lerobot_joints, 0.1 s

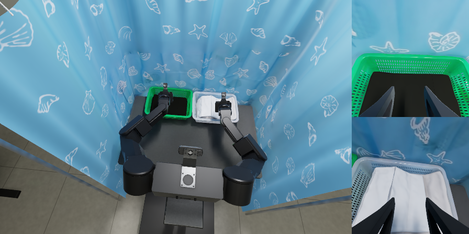R joints -42 30 46 -91 -32 -34 53, 598 -219 236, 84 -3 -55, 5 -99 13, 43. L joints 51 -22 -56 73 51 41 -34, 663 167 205, 85 -1 -53, 2 -100 4, 40. Camera -161 42 1257, 51 3 -86, 9 -100 2
{"right_j1.pos": -41.6, "right_j2.pos": 29.8, "right_j3.pos": 45.5, "right_j4.pos": -90.9, "right_j5.pos": -31.5, "right_j6.pos": -33.7, "right_j7.pos": 53.2, "right_grip.pos": 43, "left_j1.pos": 50.7, "left_j2.pos": -21.9, "left_j3.pos": -56.0, "left_j4.pos": 73.4, "left_j5.pos": 51.1, "left_j6.pos": 40.7, "left_j7.pos": -34.4, "left_grip.pos": 40}

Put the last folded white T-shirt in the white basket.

{"done": true}
